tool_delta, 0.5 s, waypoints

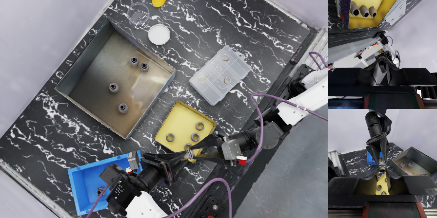R 94 810 -18, -96 0 -28, -27 -18 95, 26. L 53 813 -31, 61 56 57, -25 -55 80, 25. Camera 1027, 0 99 14, 100 0 0

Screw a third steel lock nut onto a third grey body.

R510503502507498607474 L497500503500498499475
